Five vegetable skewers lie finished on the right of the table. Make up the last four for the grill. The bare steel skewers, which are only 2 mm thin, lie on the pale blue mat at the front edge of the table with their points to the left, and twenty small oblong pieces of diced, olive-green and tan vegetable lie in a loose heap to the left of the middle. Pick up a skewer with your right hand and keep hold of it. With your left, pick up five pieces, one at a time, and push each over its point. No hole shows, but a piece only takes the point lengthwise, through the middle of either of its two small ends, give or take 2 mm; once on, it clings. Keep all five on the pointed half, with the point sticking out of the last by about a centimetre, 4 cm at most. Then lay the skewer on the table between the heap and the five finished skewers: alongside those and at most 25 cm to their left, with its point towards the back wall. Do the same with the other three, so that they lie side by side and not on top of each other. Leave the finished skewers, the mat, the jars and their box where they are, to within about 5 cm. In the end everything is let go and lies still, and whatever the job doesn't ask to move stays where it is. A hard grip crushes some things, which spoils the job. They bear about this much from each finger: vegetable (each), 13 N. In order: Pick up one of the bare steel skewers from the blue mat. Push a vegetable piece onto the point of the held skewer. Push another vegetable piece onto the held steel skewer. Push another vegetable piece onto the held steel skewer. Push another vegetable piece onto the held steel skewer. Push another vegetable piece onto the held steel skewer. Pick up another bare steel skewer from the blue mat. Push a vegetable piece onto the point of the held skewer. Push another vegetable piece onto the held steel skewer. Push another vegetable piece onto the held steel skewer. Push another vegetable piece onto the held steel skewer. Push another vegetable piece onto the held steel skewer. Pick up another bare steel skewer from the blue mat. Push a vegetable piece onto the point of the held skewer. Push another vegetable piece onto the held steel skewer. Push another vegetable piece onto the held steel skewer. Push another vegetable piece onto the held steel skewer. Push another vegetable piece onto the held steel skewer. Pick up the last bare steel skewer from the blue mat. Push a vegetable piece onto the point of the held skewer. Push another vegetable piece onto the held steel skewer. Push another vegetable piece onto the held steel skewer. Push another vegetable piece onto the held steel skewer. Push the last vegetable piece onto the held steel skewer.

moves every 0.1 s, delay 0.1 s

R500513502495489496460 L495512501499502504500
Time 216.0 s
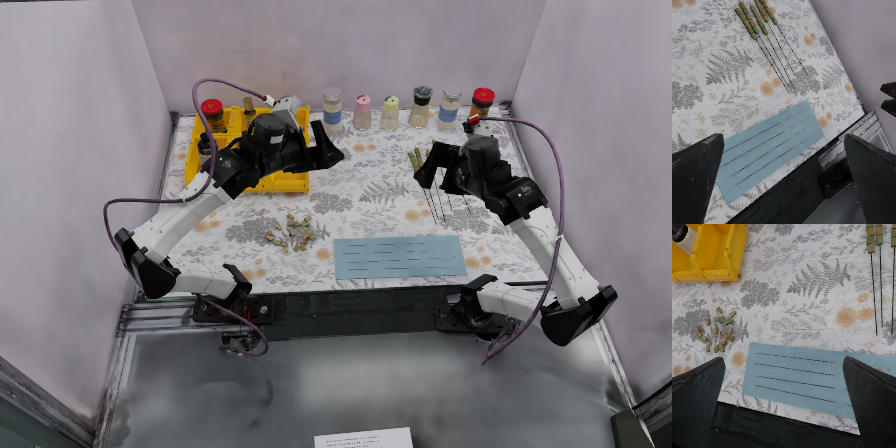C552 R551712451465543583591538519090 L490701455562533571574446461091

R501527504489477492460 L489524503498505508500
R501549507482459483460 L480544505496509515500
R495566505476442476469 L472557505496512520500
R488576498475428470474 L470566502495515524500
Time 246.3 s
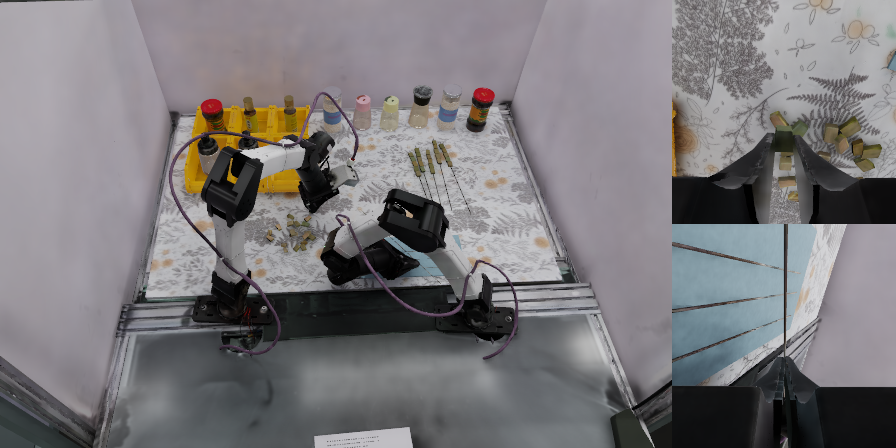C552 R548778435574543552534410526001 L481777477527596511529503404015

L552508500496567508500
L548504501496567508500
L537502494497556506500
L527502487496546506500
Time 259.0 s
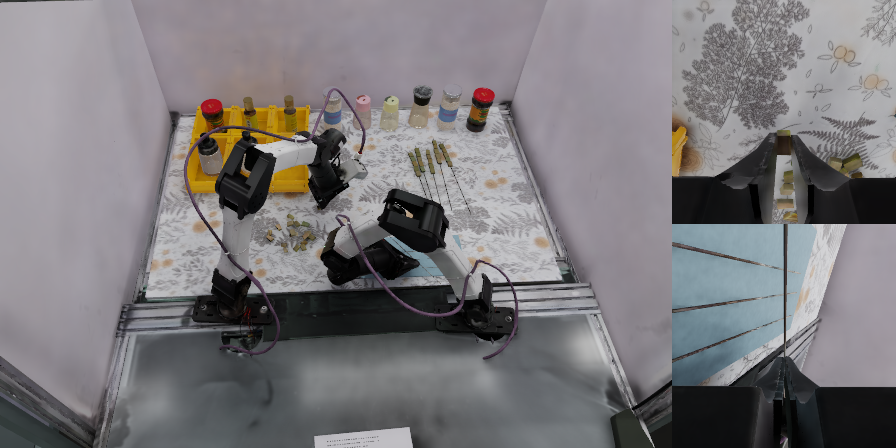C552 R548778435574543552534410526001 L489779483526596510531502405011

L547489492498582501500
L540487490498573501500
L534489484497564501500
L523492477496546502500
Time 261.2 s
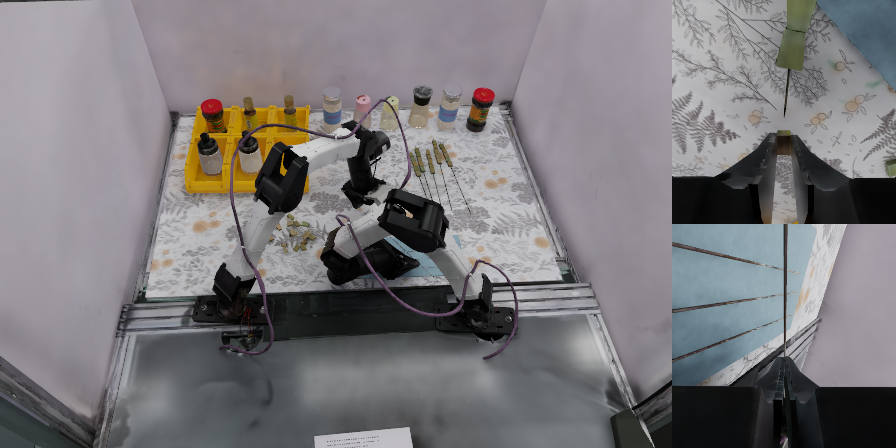C552 R548778435574543552534410526001 L512776478519596481430500428011

L513501485500505500500
L514501483500506500500
L514501482500506500500
L514501482500506500500
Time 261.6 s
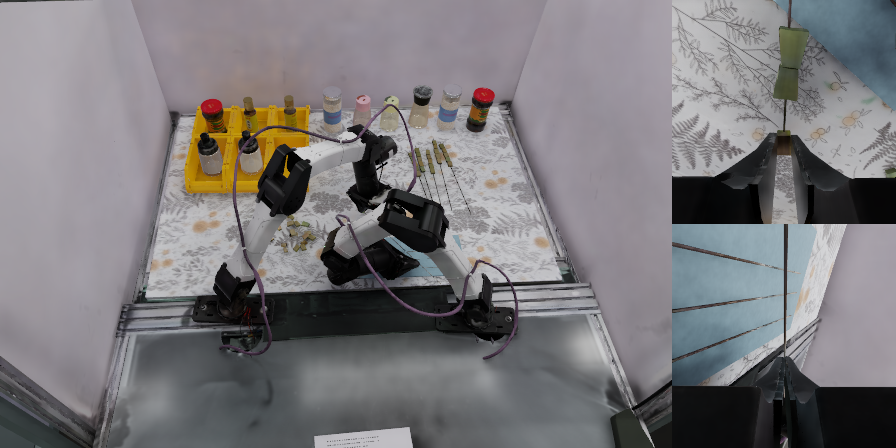C552 R548778435574543552534410526001 L516776474519596480427500431011

L510501487500504500500
L506501492
L503501496
hold
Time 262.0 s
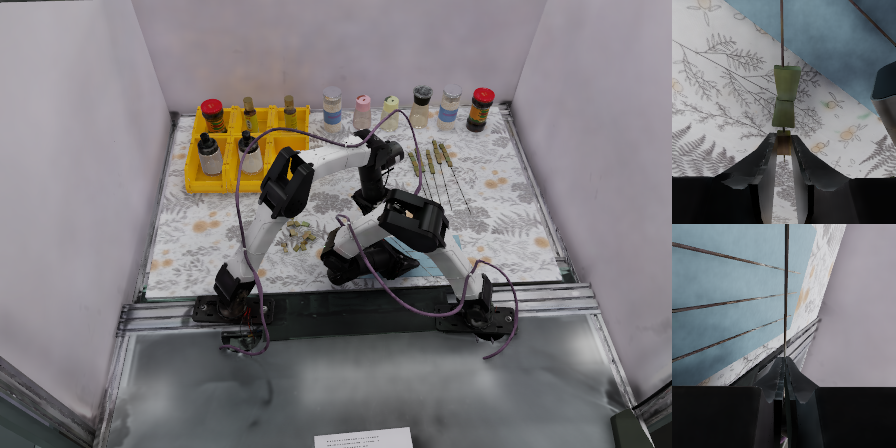C552 R548778435574543552534410526001 L519776470517596479424500435011

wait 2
L504501495500502500500
L507501491
L509501487500504500500
L511501485500505500500
L511501485500504500500
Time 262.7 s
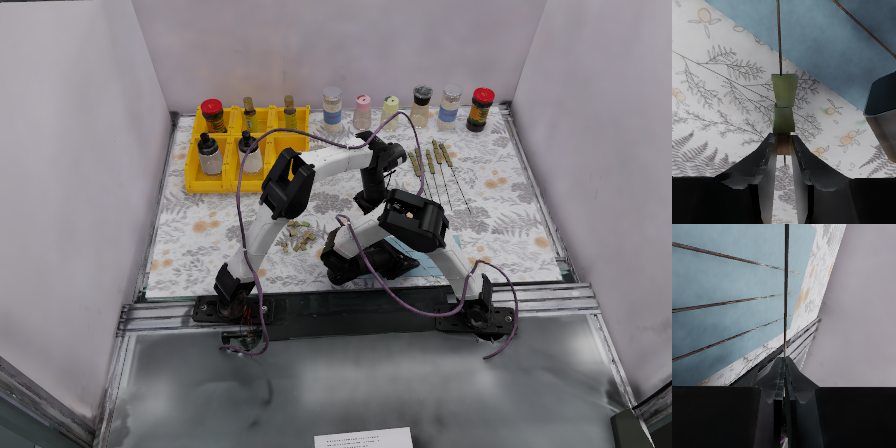C552 R548778435574543552534410526001 L520776468517596479422500437011

L512501484500504500500
L511501485
L511501487
L508501490499500500517
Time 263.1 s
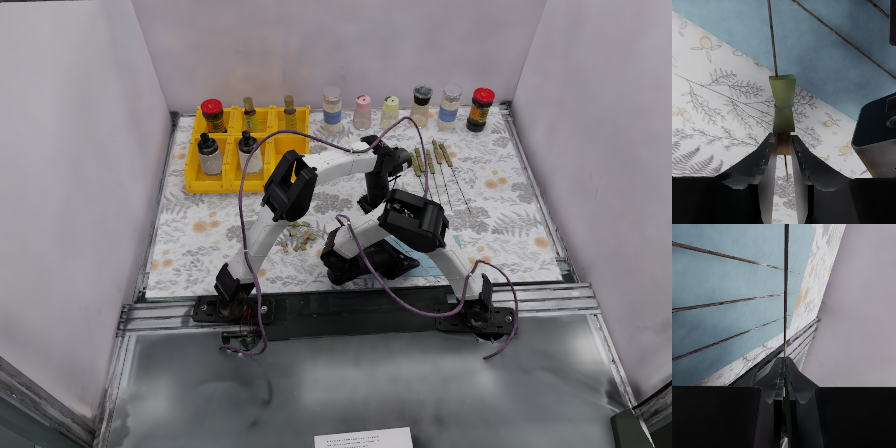C552 R548778435574543552534410526001 L523776465516596478420500440011

L506501494499499500517
L505501496499499499514
L503501499
L501502501
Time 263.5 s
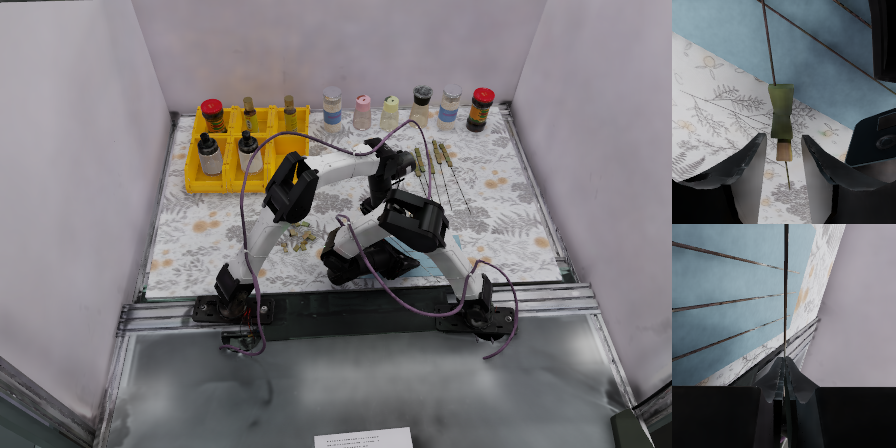C552 R548778435574543552534410526001 L525776462516596477419500442027

L500502502
L500502501
L498502503500497501500
L496502505
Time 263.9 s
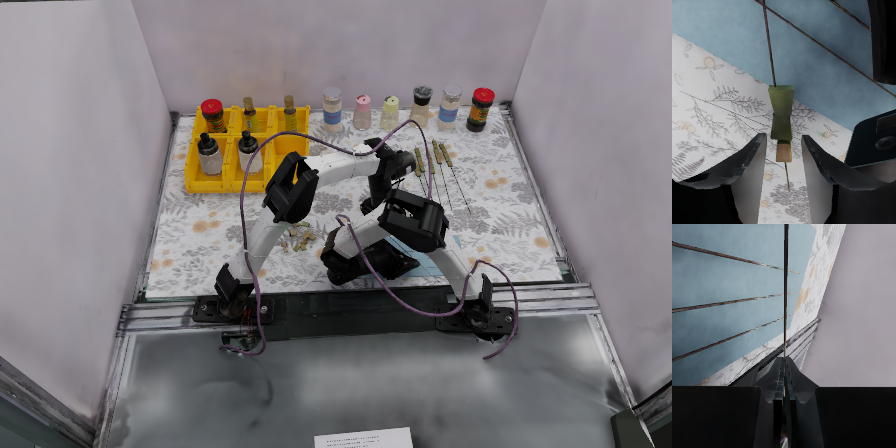C552 R548778435574543552534410526001 L525776462516596477419499441027

L492502510500496501500
L488502515500495501500
L479494527500492500500
L471487537500490500500
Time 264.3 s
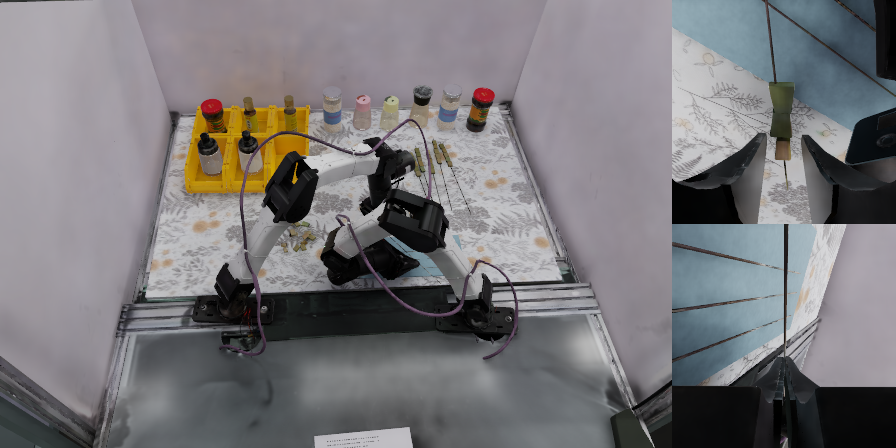C552 R548778435574543552534410526001 L524776463516596477421499439027

L457484538501486500500
L448483535501484500500
L437492517501481501500
L431496504502478500500
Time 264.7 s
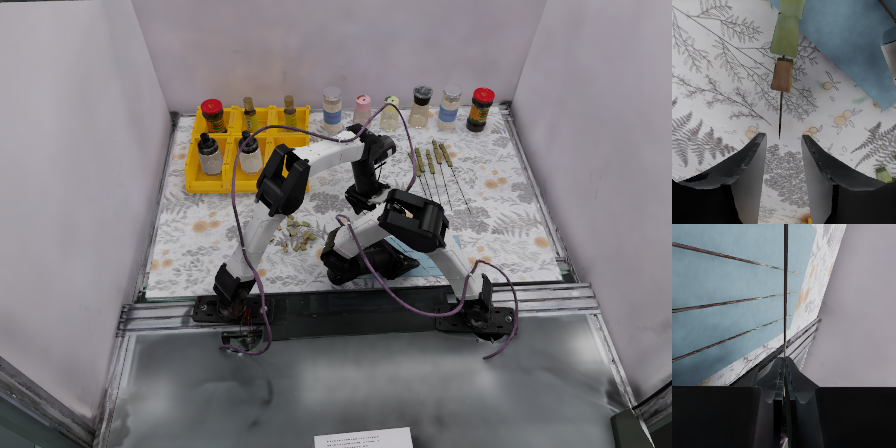C552 R548778435574543552534410526001 L514775473519596479429498430027

L430501497504476499500
L433503499506475498500
L440507504507476498500
L445510506507477499500
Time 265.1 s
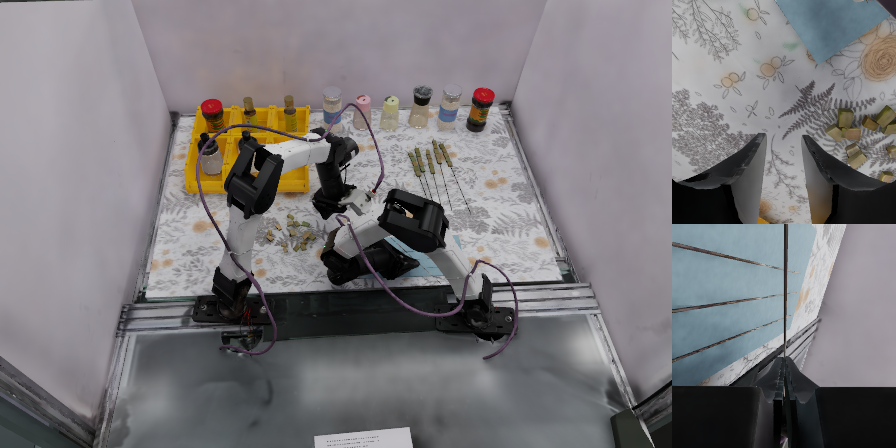C552 R548778435574543552534410526001 L489777470521596481449494414027

L460513507507483500500
L473515507506488500500
L486510508506494500500
L491505508506496500500
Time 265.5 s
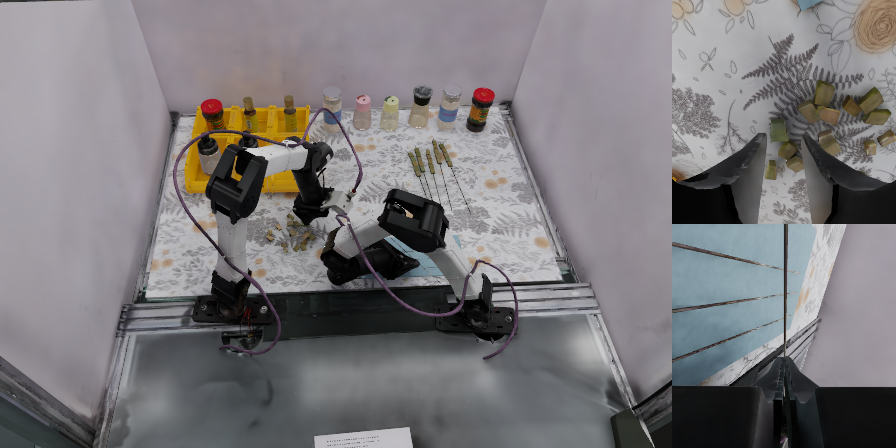C552 R548778435574543552534410526001 L478781469524596486464495407027

L493500507505497501500
L492499506504498501500
L491498504504498501500
L491498504503499502500
